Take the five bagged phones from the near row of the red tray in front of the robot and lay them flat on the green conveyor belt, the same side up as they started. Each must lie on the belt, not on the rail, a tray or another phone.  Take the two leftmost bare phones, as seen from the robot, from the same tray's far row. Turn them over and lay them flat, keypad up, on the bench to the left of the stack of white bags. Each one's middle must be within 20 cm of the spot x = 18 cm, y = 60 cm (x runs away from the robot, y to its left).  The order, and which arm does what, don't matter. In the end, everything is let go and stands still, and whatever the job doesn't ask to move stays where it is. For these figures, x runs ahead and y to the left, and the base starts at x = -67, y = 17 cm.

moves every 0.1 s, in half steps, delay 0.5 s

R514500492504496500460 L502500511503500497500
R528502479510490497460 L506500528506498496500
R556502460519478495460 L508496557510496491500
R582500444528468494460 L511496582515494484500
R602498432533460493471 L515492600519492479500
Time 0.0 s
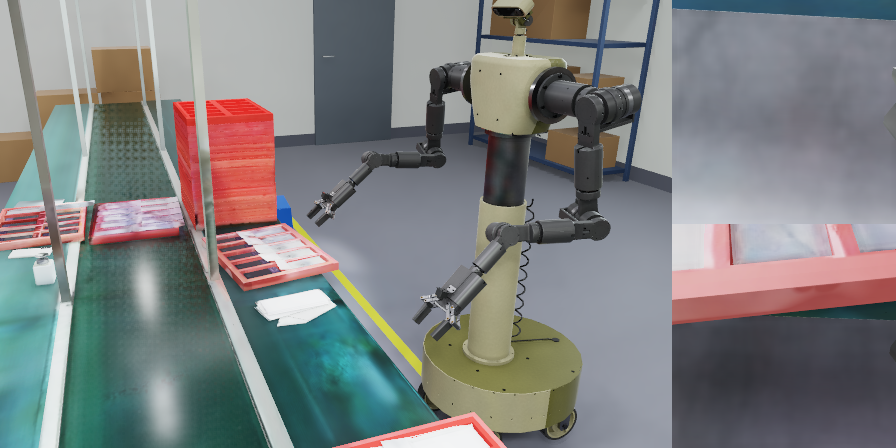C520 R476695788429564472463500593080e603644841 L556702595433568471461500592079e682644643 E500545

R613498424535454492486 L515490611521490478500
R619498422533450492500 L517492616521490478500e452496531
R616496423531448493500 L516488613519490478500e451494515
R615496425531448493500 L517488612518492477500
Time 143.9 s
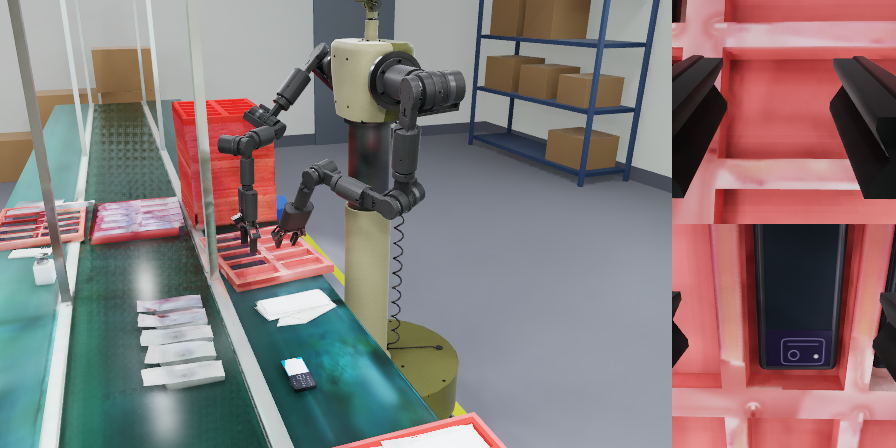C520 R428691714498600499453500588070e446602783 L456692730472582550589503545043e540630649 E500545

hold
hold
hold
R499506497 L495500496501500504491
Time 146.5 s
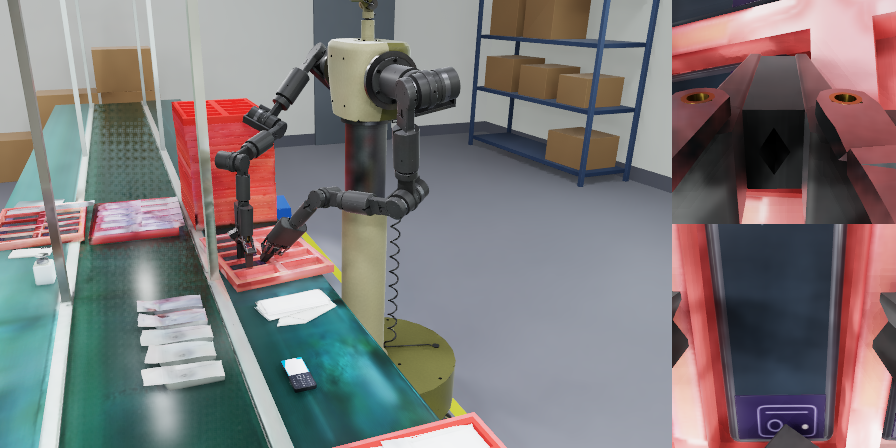C520 R424705715498600499455500589070e448601781 L438703725446574540583537542000e545632653 E500545

L504484499
L504478501
L504476501
L504484501501500496540
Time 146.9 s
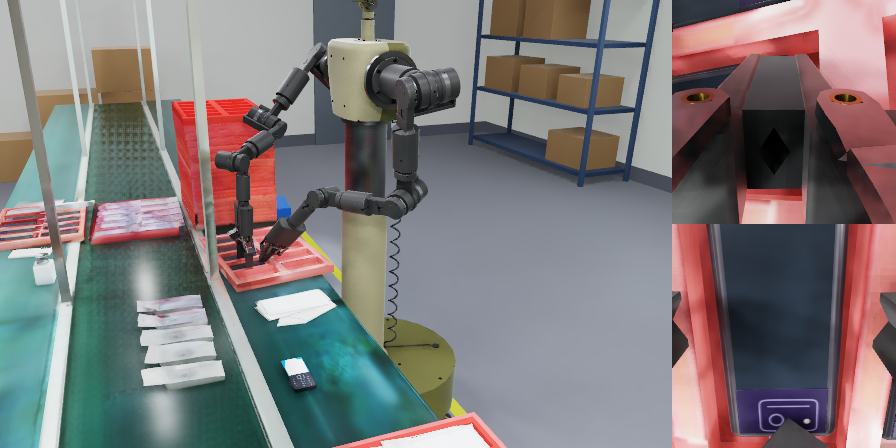C520 R424705715498600499455500589070e448601781 L437703724446574540583537542000e544632653 E500545

L508496503505500493540
L512498507509500486535
L517498511512500479516
L519498511513500475500
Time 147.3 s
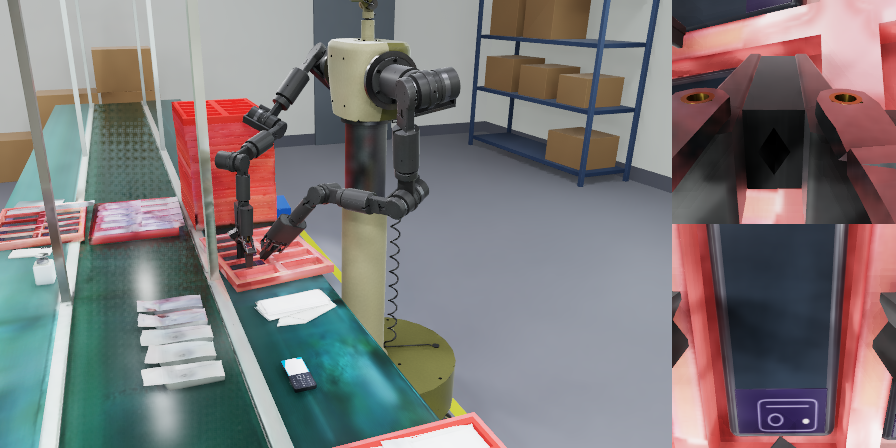C520 R424705715498600499455500589070e448601781 L437700724446575539583537542000e545632653 E500545

L521500512514500473500
L516506510511500476500
L509512505509500480500
L504510501507500488500
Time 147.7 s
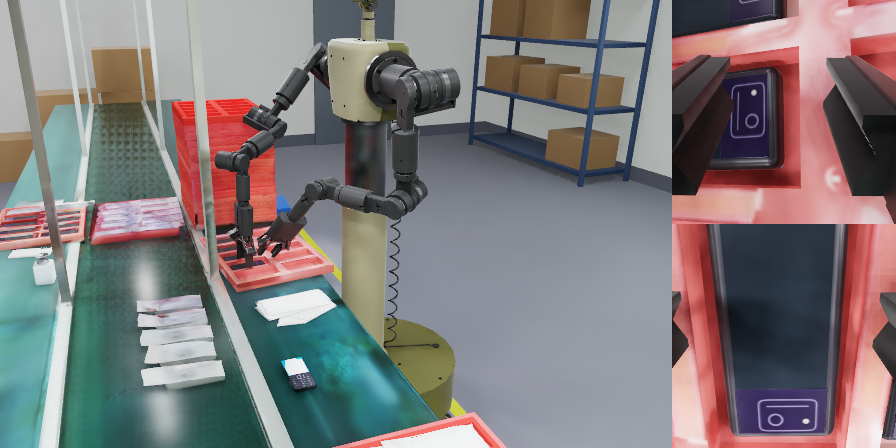C520 R424705715498600499455500589070e448601781 L441699725453577543586528543039e542631651 E500545

L498504499503500492500
Le484496490
Le491498490
hold
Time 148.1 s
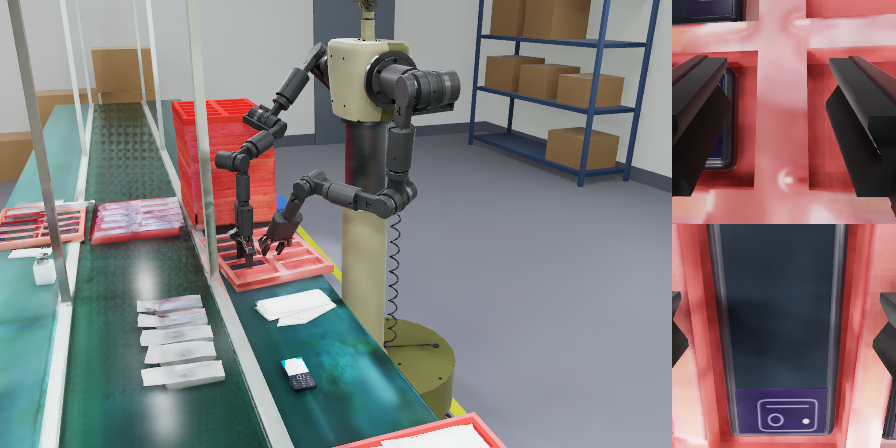C520 R424705715498600499455500589070e448601781 L444700727467580550589508545040e535630650 E500545

hold
hold
L506508502
R500502500 L509514505
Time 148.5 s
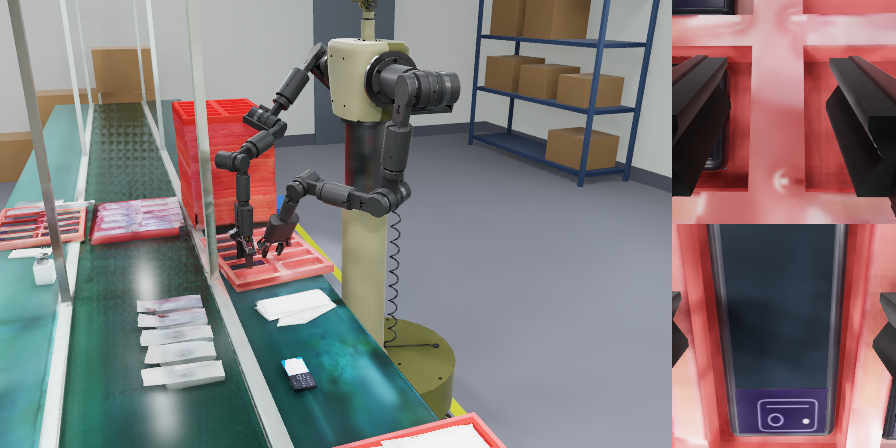C520 R424705715498600499455500589070e448601781 L444701727471581552589503545040e531629649 E500545

R500504500 L509512505
R500504500 L509508505
R500506500 L505508504
R500506500 L502510501
L501510498
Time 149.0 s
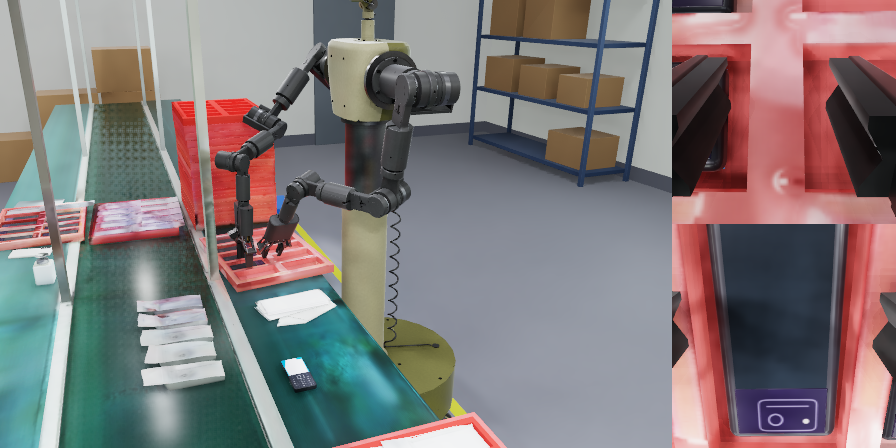C520 R424705715498600499455500589070e448601781 L444702728471581552589503545040e531629648 E500545

L496508499
L496508499
L496506499
L492502497e488496487
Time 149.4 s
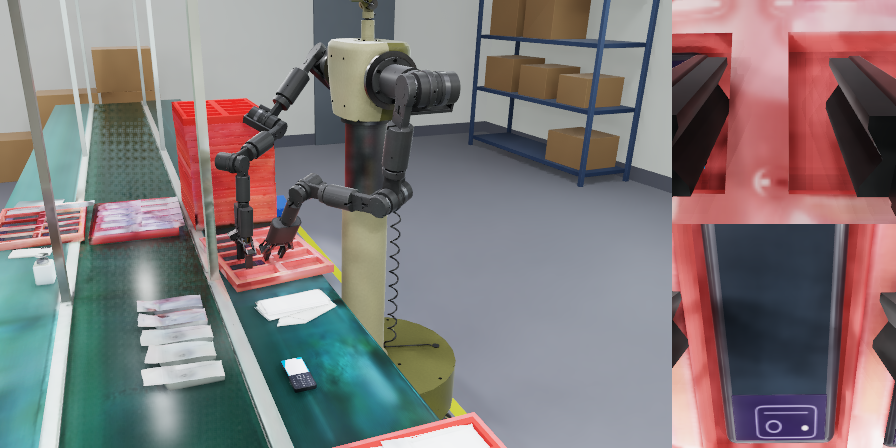C520 R423706715498600499455500589070e448601780 L445704728471581552589503545040e533629649 E500545

L493502495e488496487
L491500495
L491498497
L493496495
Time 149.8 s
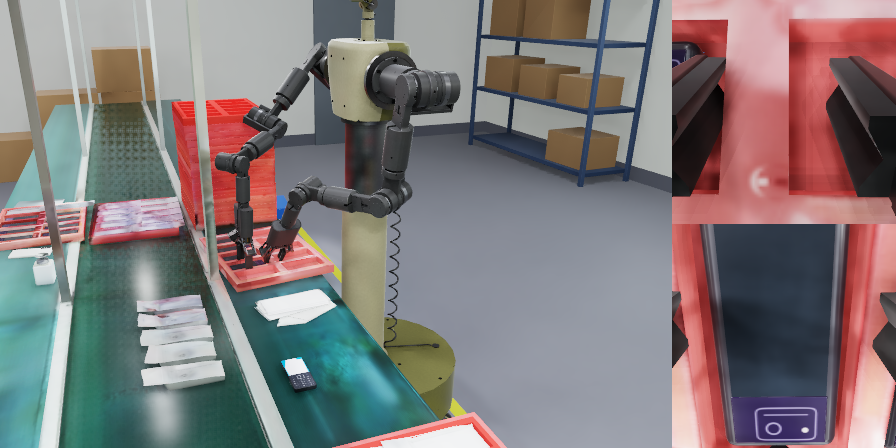C520 R423706715498600499455500589070e448601780 L445706728471581552589503545040e532629648 E500545

L495494496
L496492499
L496492499
L497492497
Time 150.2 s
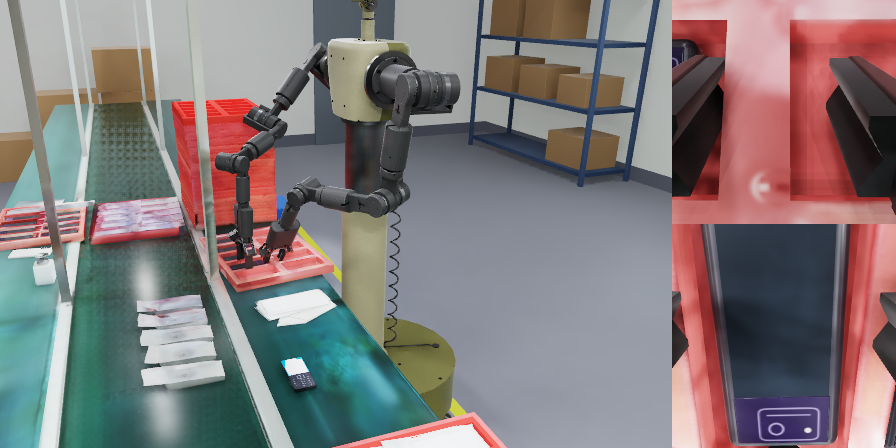C520 R423706715497600499455500589070e448601780 L445706728473581552589501545040e530629647 E500545

L498490499
L498488499
L496486499
L496488499
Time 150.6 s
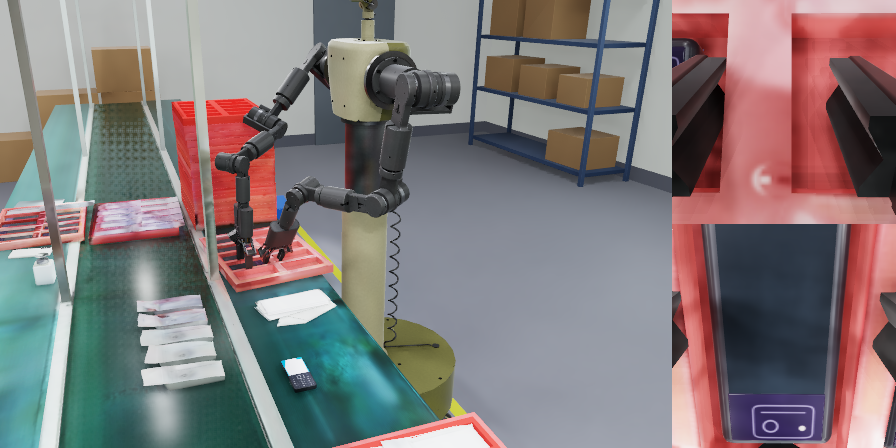C520 R423706715497600499454500589070e448601780 L445706728473581552589501545040e530628647 E500545

L496488499
L496488499
L496488499
L494486498
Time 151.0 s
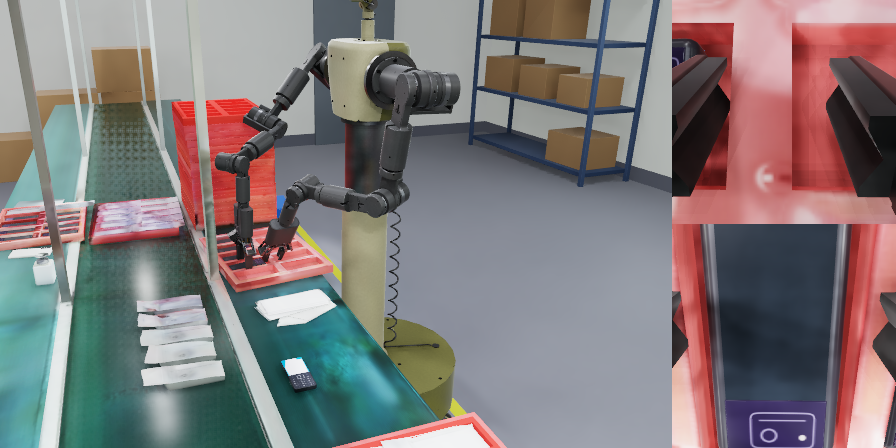C520 R423706715497600499454500589070e448601780 L445704727473581552589501545040e530629647 E500545

L494486498
L494486498
L496488499
L494488498
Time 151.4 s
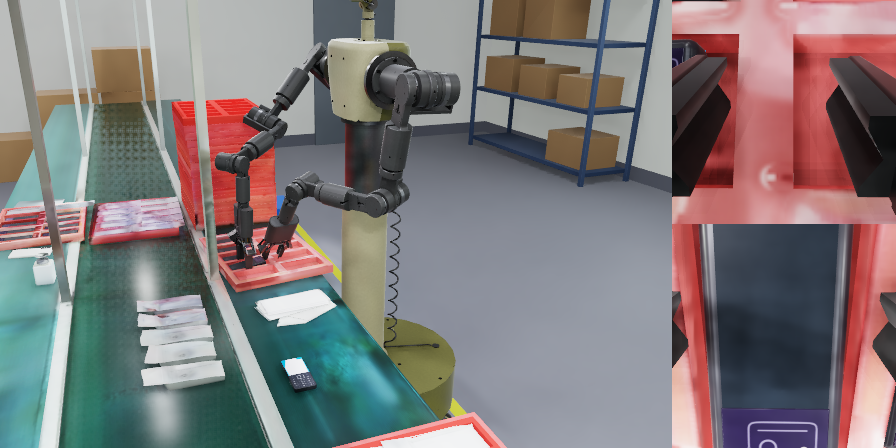C520 R423706715497600499454500589070e448601780 L444702727473581552589501545040e530628647 E500545

L495488496
R500496500500500500496 L495488496
R500492500 L494488498
R500492500500500500491 L494492498
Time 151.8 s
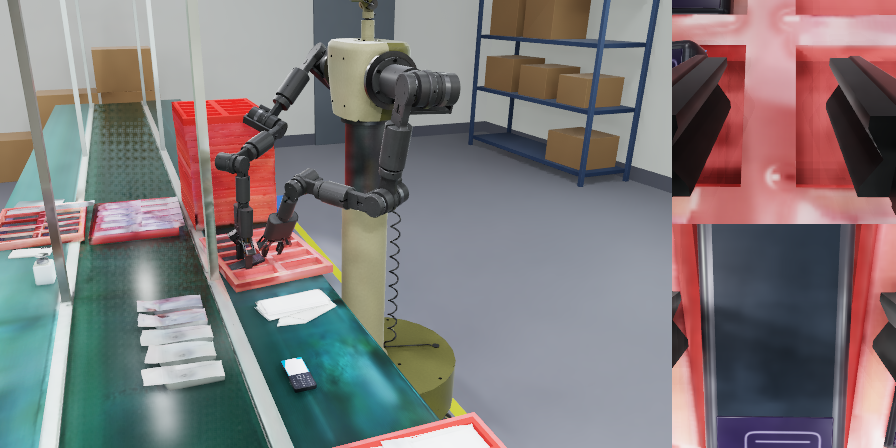C520 R423706715497600499454500589070e448601780 L444699727473581552589501545040e529628646 E500545

R500492500500500500494 L498496499
R500492500500500500492
R498492499500500500495
R498494499500500500490
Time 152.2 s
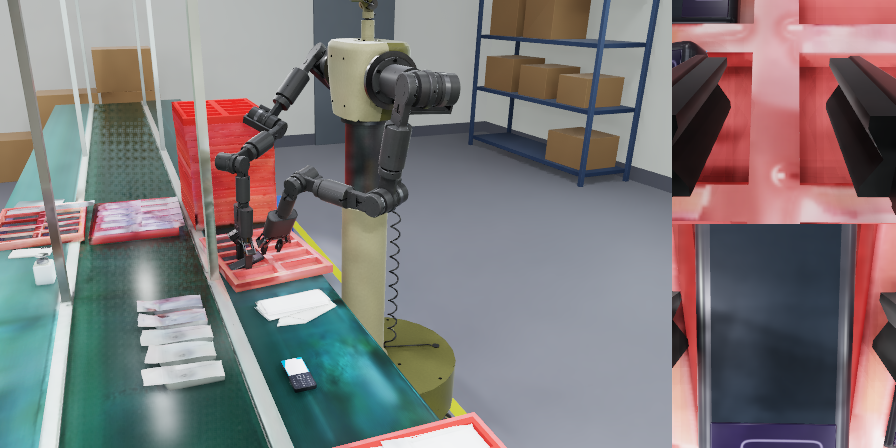C520 R423706715497600499454500589069e448601780 L443697727473581552589501545040e529628646 E500545

R501496498500500500494
R500496500500500500486
R500496500500500500491
R500498500500500500491
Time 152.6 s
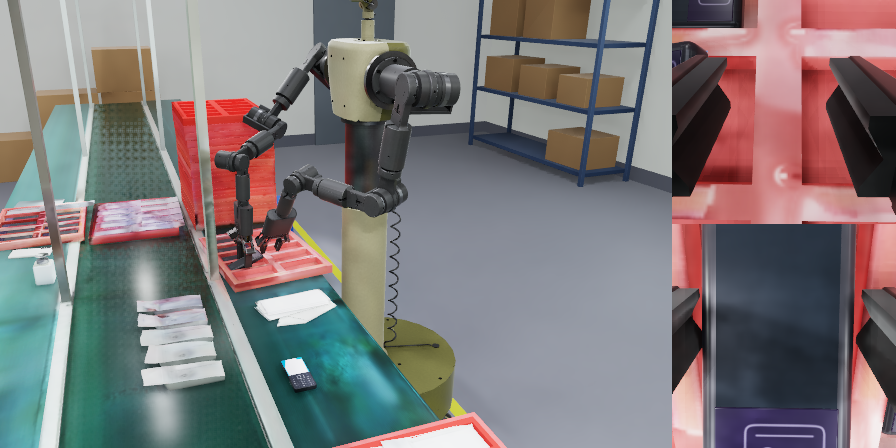C520 R424704715498600499455500589058e448601781 L443696727473581552589502545040e528628646 E500545

R500500500500500500491
hold
hold
L521492501506502502500
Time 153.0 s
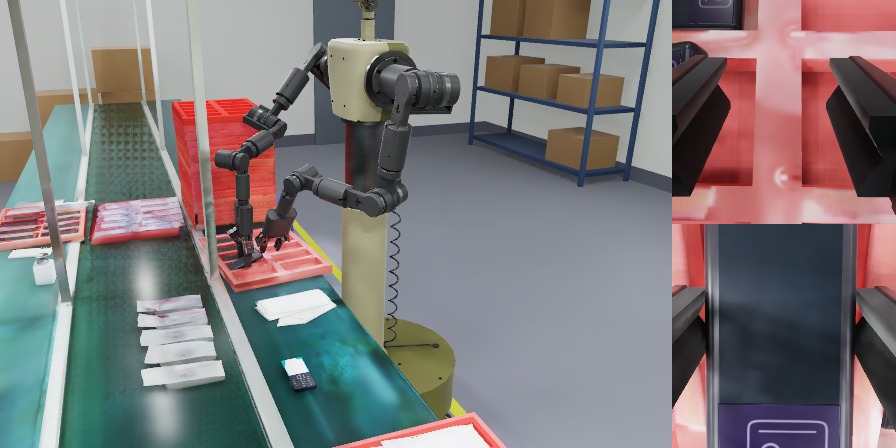C520 R424704715498600499455500589055e448601781 L443696727472581552589502545040e529628646 E500545

L540482502511504504500
L556476486515504505500
L564472470519504507500
R500490500 L550474448520504505500
R500482500 L535476432520504505500e557498425
R501462498 L528478427520502505537e552490421
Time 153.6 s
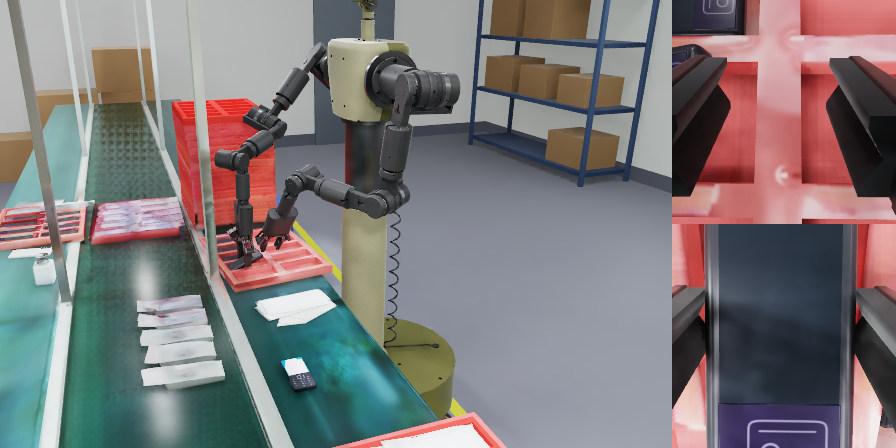C520 R424704715498600499455500590055e448601781 L444694726471579554590503544040e532629643 E500545

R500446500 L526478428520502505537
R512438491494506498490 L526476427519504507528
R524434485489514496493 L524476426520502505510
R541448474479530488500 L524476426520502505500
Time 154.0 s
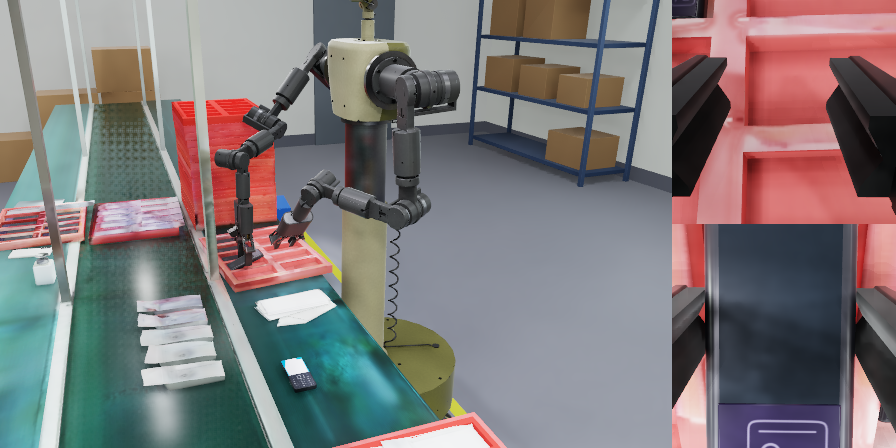C520 R424703715498600499455500589055e447601782 L455688718470569566591501541040e545631629 E500545

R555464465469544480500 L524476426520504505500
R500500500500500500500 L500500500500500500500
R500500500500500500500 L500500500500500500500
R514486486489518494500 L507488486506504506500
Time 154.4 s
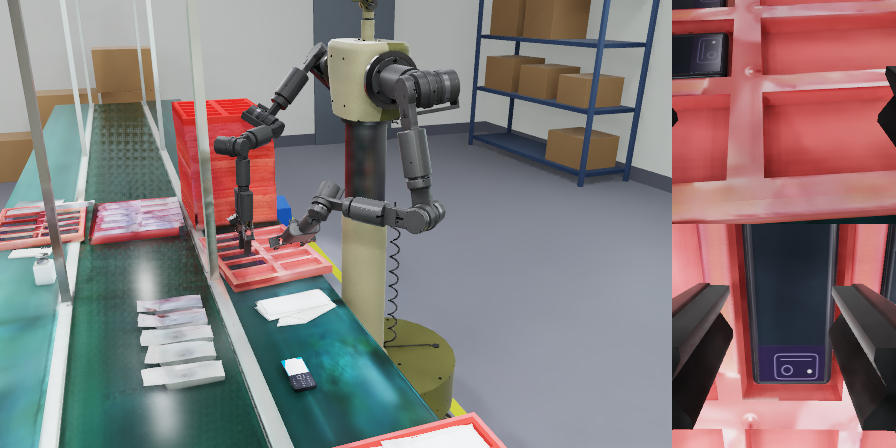C520 R425690713498600496459503591040e445602785 L461683703468557576592501538076e554627611 E500545

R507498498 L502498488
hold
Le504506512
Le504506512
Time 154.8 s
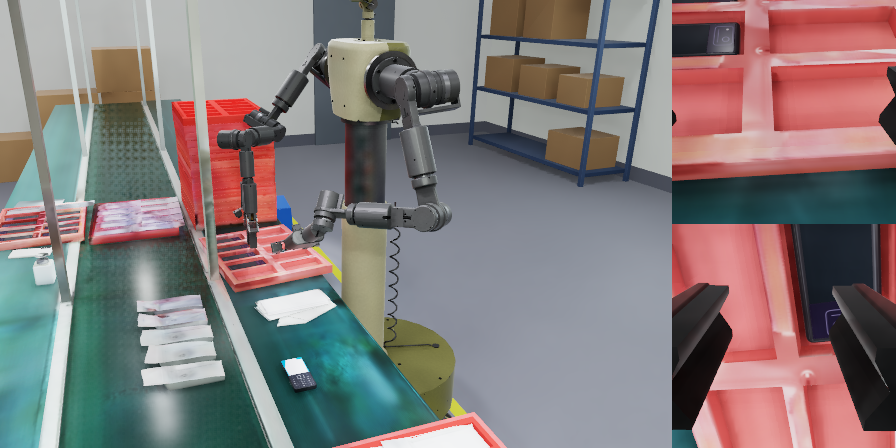C520 R431685710503599485473515595040e446606790 L463680694468550580593501537076e556622601 E500545

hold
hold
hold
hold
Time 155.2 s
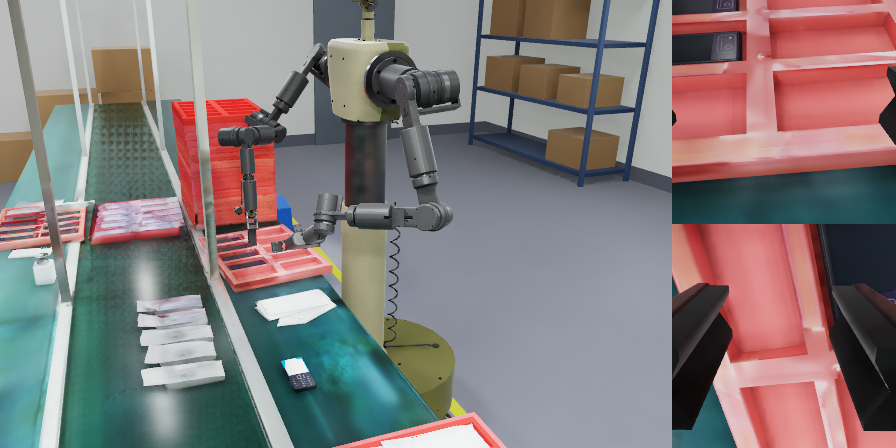C520 R432683708504598481478519596040e446607791 L463680692468549581593501536076e557621599 E500545

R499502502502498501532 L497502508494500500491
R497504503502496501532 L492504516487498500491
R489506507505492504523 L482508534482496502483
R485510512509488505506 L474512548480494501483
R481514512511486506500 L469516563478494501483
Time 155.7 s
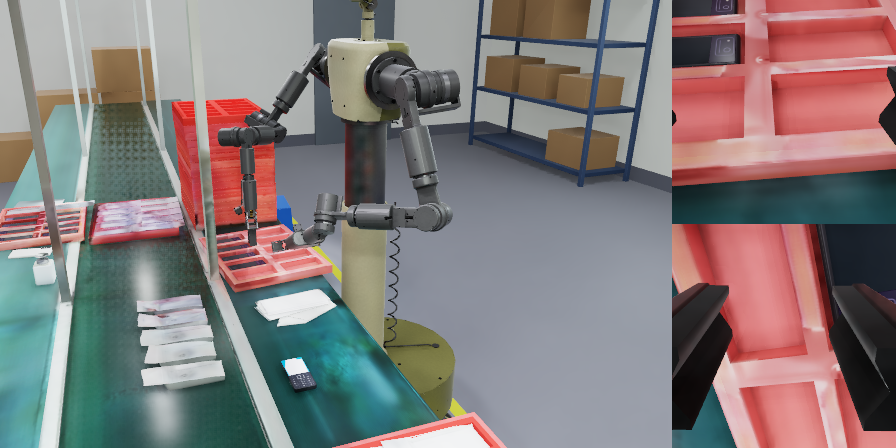C520 R432683708504598481478519596040e446607791 L464679692468549581593501537076e557622600 E500545

R478516513511486506500 L464518570476494502483
R478516513511486506500 L462514576476496502483
R478516515511484506500 L463514574477496500483
R483512513509486505500 L462516571478494501483
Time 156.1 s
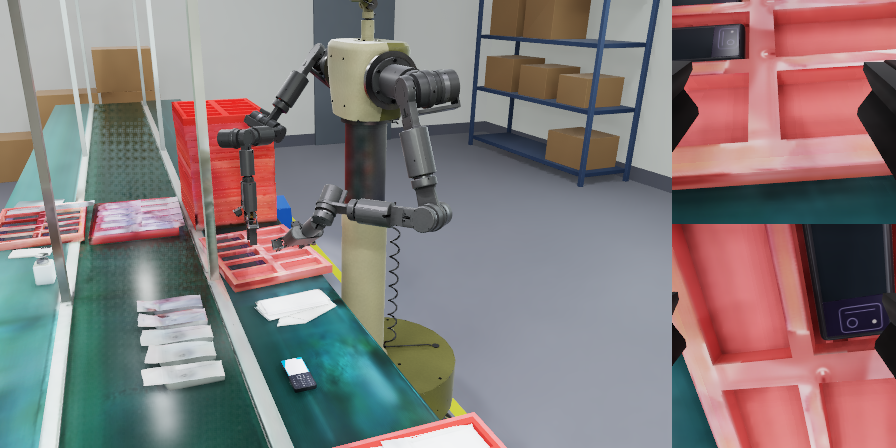C520 R431685710504599485474516595072e446606791 L461681697466557575592504539059e556625606 E500545

R486510510509490505500 L460518571478494501483
R490506505506494502500 L453530547481494500486
R493502502504496501500 L444540525483496500490
L453542507487498500494
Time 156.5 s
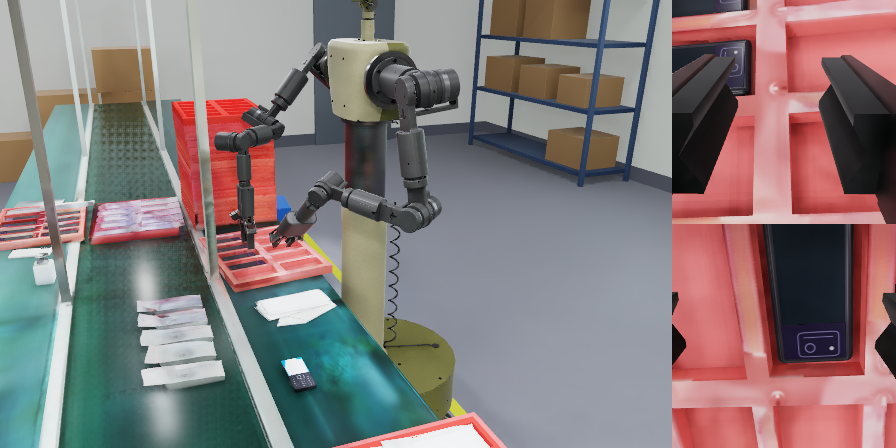C520 R427689713501600493463507593072e445603787 L453685712463569562590511542030e550631627 E500545

L465538498494498500500
L480528495
L491516497
L496508499
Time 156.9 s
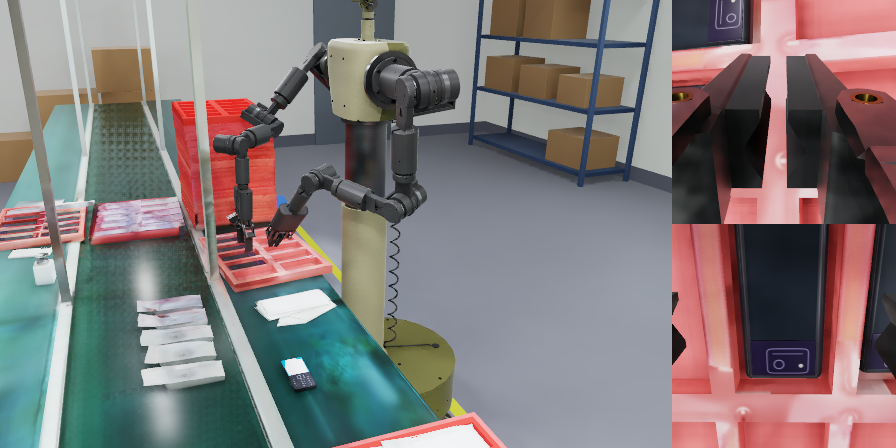C520 R424691715499600498456501590072e444601784 L445692725461577550589517543003e541632646 E500545

Re492494504
Re492494504
hold
hold
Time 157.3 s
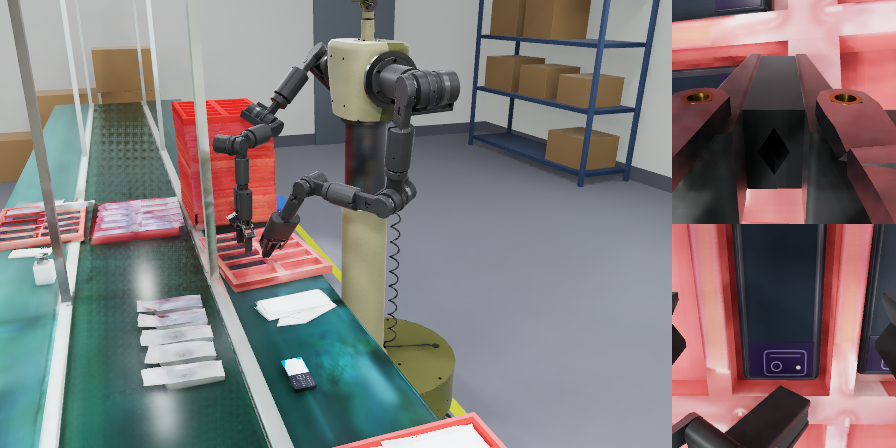C520 R424691715498600499456500590072e444600784 L439700724461580545588519543000e535630650 E500545

hold
L495502496
L490504492
L493508495
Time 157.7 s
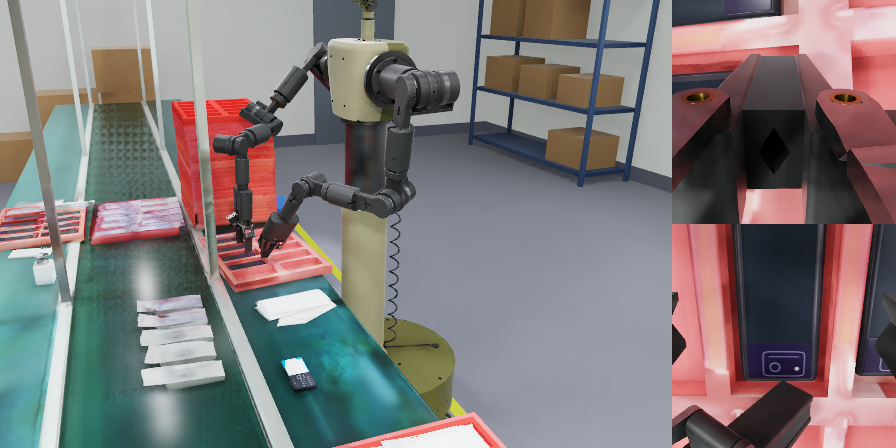C520 R424691715498600499455500589072e444600784 L438700725460580545588519543000e535630650 E500545

L498514499
L499514502
L500512500
L504506501e497500490
L507502505e499500491
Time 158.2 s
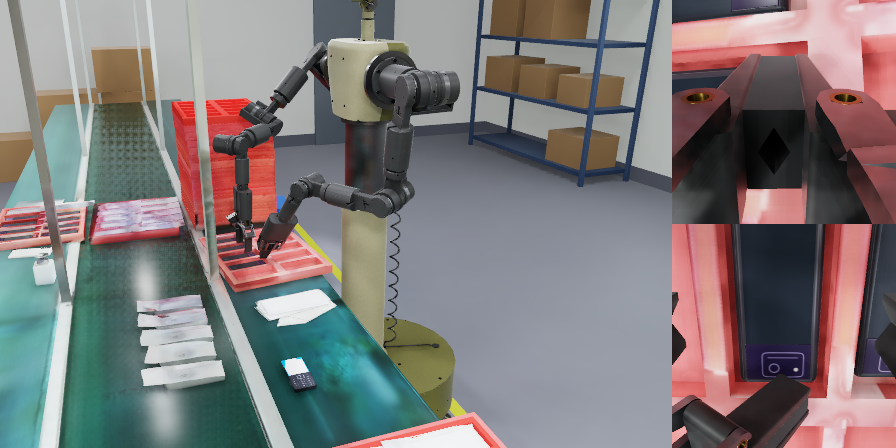C520 R424691715498600499455500589072e444599784 L437700724460580545588519543000e534630650 E500545

L509502505
L511500506
L513500507
L511500506
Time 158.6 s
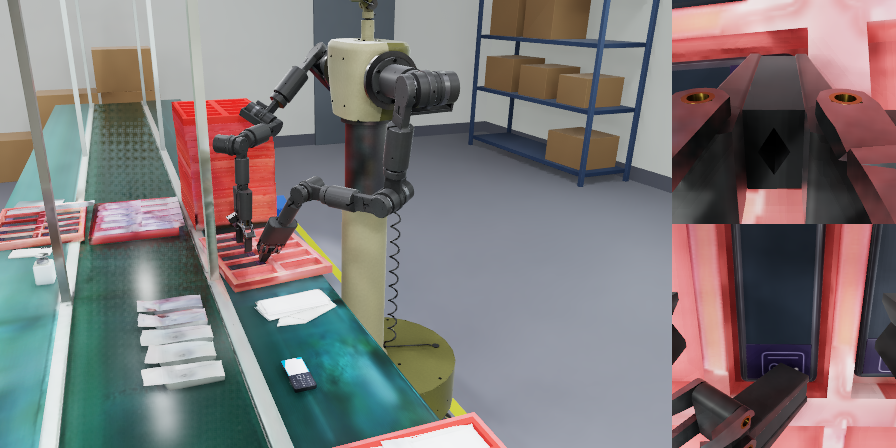C520 R424691715498600499455500589072e444599784 L437703724460580545588519543000e534630650 E500545

L506502502
L502506501
L500504500498500506500
L499502497493500513500
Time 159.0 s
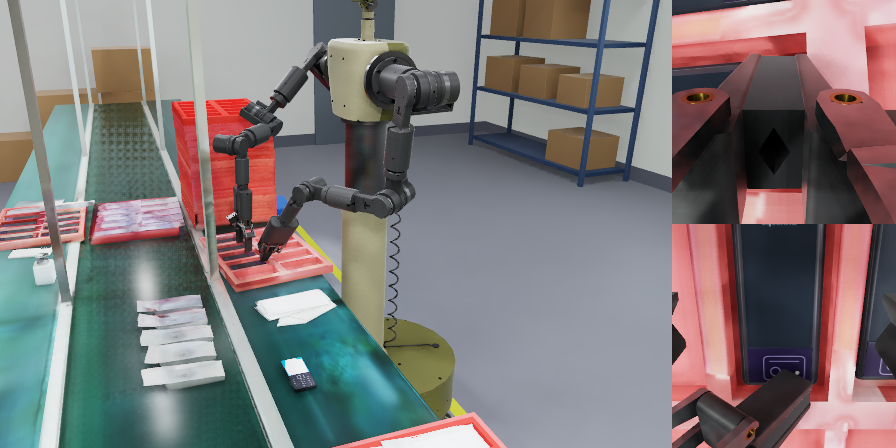C520 R424691715498600499455500589072e444599784 L438703725459579545588520543000e534630649 E500545

L499502497492500516500
L498500499492500516500
L500500500493500514500
L499500497493500513500
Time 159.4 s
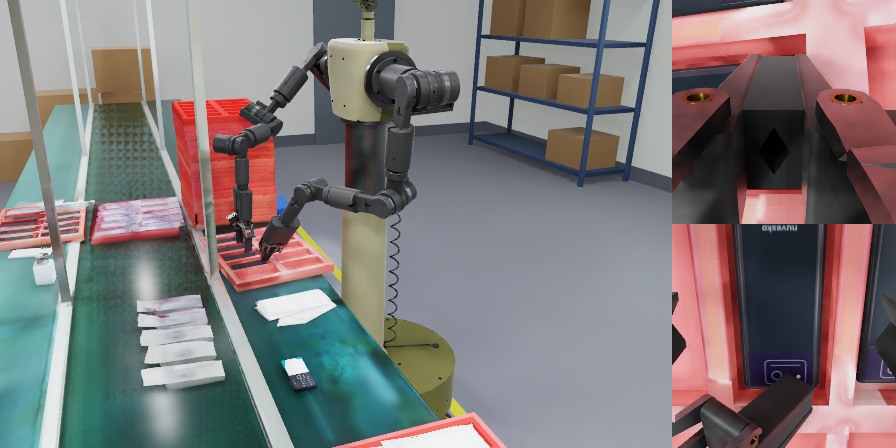C520 R424691715498600499455500589072e444599784 L438703725458579545588521543000e536630650 E500545

L502498501496500505500
L506496502
L506490502
L506484502e514500509
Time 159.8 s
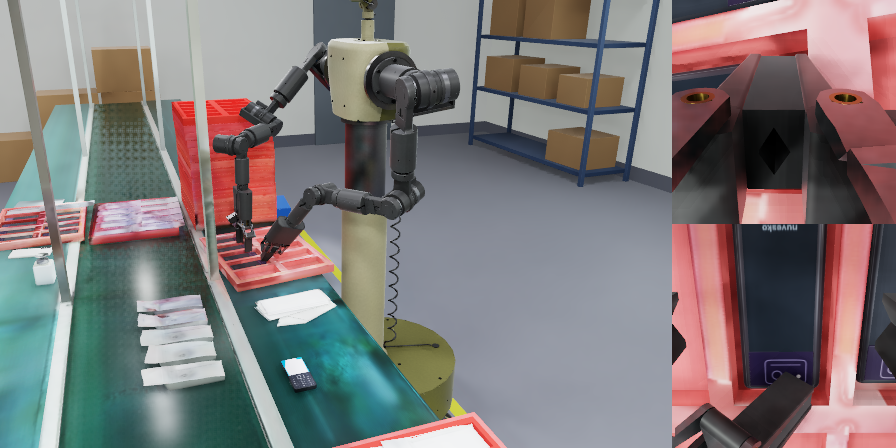C520 R424691715498600499455500589072e444599784 L438703725450576541585533542000e542631651 E500545

L504478501e513500511
L503474503
L505484504503498497540
L508496503504498495540
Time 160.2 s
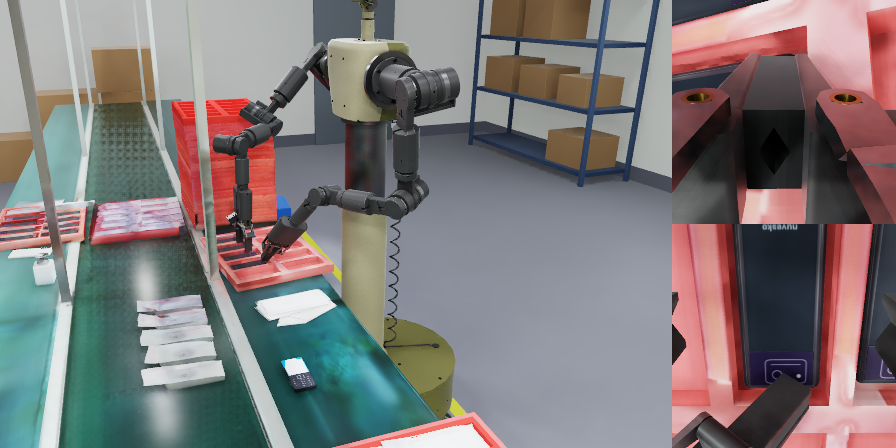C520 R424691715498600499455500589072e444599784 L439703725447575539583537541000e545632653 E500545

L514498507507500486535
L519498511512500479516
L521498512515498476500
L523502513514498473500
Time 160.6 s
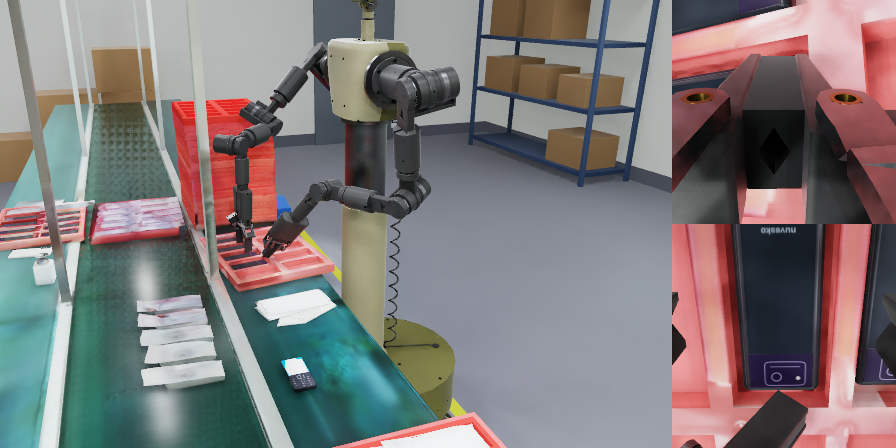C520 R424691715498600499455500589072e444599784 L440699725448576539584536541003e546632654 E500545

L516508508511498476500
L507512505509498480500
L503510503507500487500e469494480
L500504500505500493500e475496476
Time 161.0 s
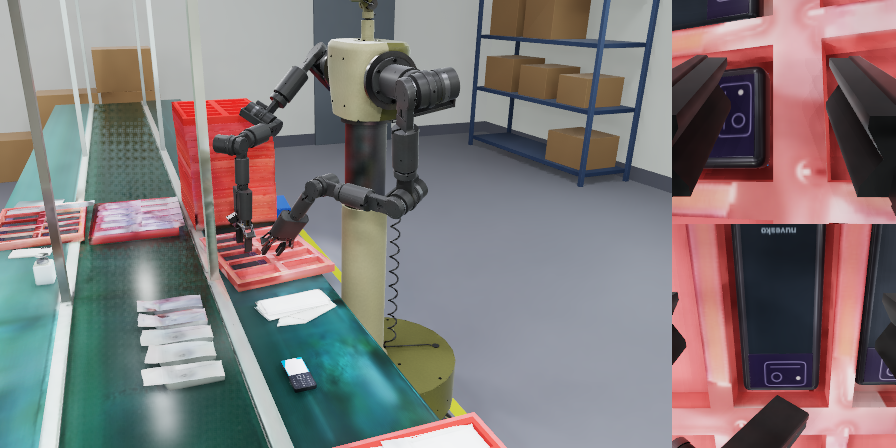C520 R424691715498600499455500589072e444599784 L444699727457579544587523544040e543631653 E500545

hold
hold
hold
hold
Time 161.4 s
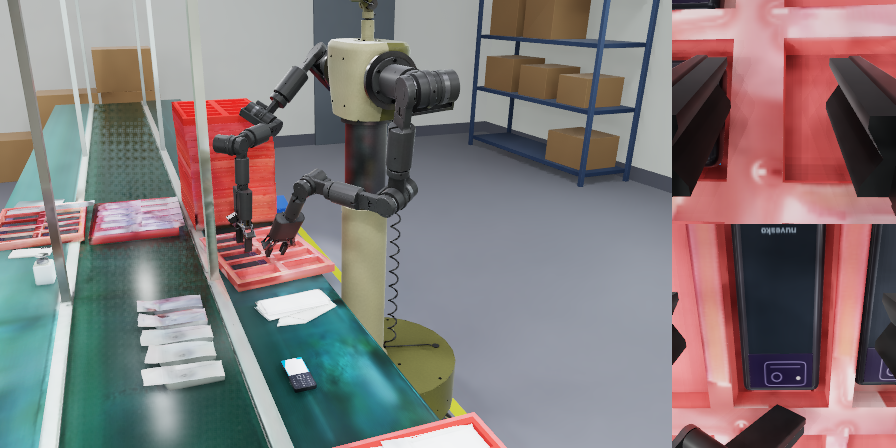C520 R424691715498600499455500589072e444599784 L447700729469581550589505546040e537630652 E500545

L498498499499500502491
L494496498499500504491
L489494494496500505483
L482488491495500509483
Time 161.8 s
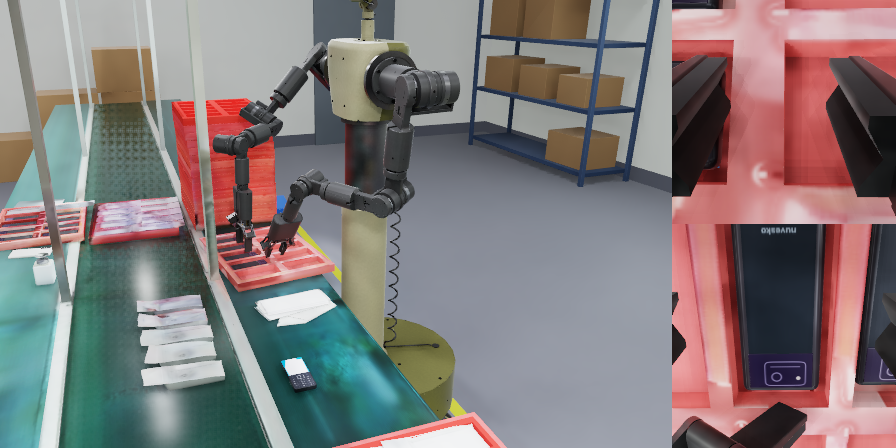C520 R424691715498600499455500589072e444599784 L446701729471581551589503546040e534630650 E500545

L477490487493500513483
L475492487493500514488
L481498489494500511491
L484504492495500509494
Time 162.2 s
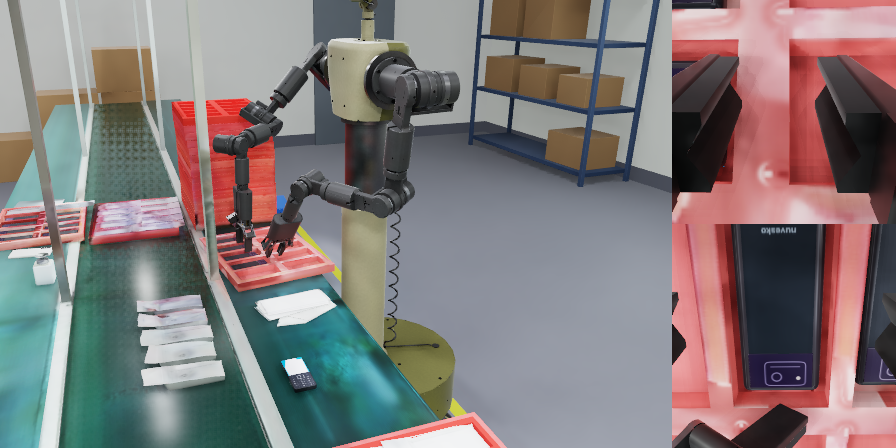C520 R424691715498600499455500589072e444599784 L446701728470581550589504546029e534630650 E500545

L489506494496500505500
L495504496499500504500
L498510499
L500518500
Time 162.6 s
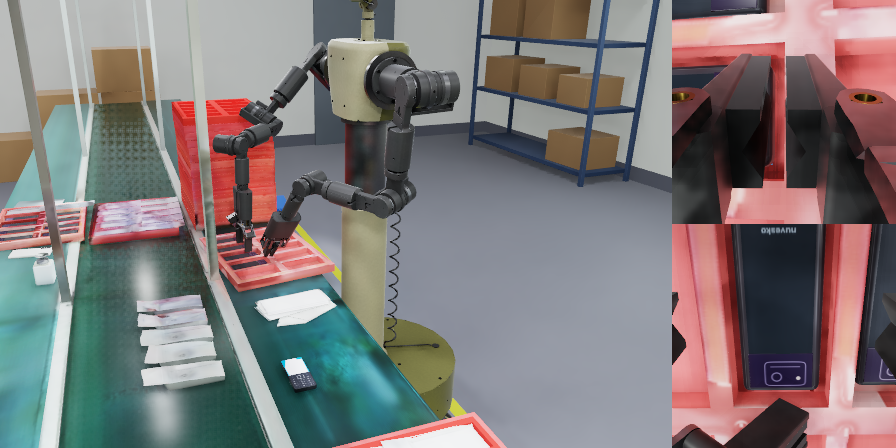C520 R424691715498600499455500589072e444599784 L441699726463580546588514546003e535630650 E500545

L500516500
L498512499
L496508499
L496506499
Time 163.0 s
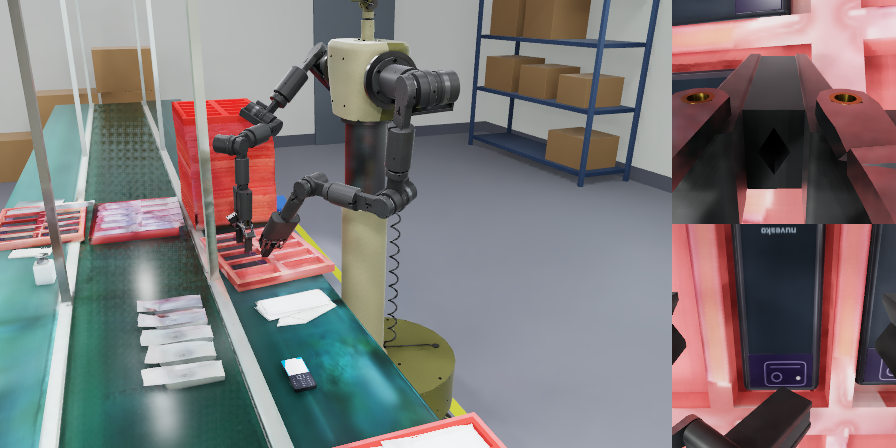C520 R424691715498600499455500589072e444599784 L439700725460580545587519545000e536630650 E500545

L496504499495502507500
L497502497493502514500
Re492494506 L497500497492500516500
Re490494505 L497500497490500516500
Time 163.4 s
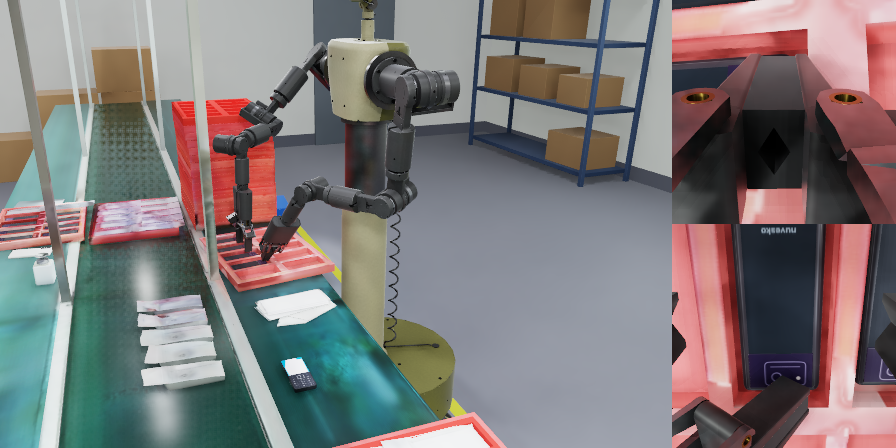C520 R424691715498600499455500589072e444599784 L439703725459579545587519546000e536630650 E500545

L496498499493500514500
L498498499493500513500
L502498501495500507500
L504496501
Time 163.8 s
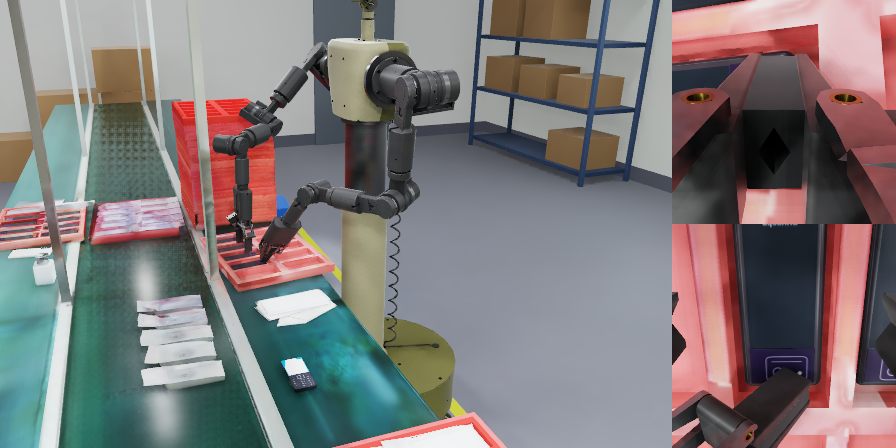C520 R424691715498600499455500589072e443599784 L438703724454578543586526544000e538631651 E500545

L504488501
L504482501
R502504501 L503476503
R502508501 L503472503
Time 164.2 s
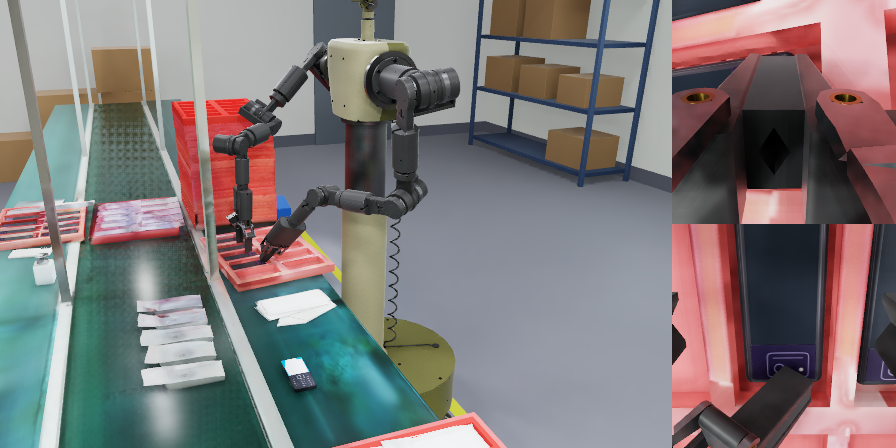C520 R424691715498600499455500589072e443599784 L438703724447575539583536543000e544632653 E500545

R502516501 L506484502503500499540
R502522501 L508496503504500495540
R504528501 L513500507507502486535
R504534501 L517498511512502479516
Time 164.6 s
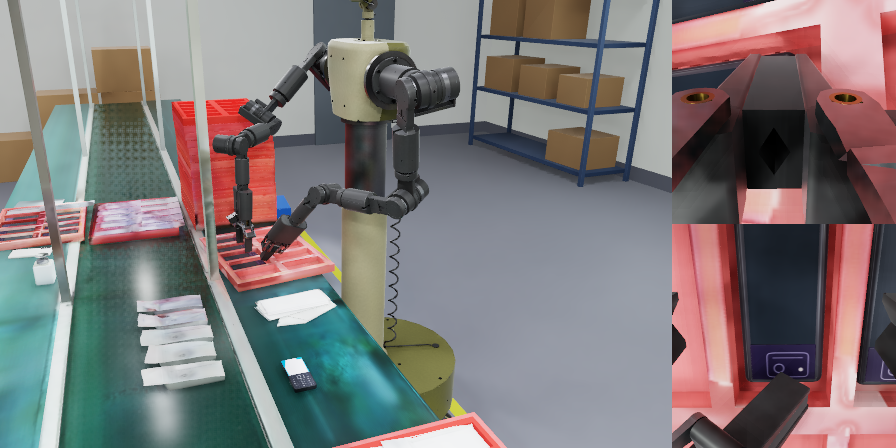C520 R424691715498600499455500589072e443599784 L438701724447576538583536543000e545632653 E500545

R502534501 L519498511513500475500e474494497
R503532499498498499500 L523500513514500473500e469492497
R503526499 L516506510513500477500
R500522500 L505512504509500482500
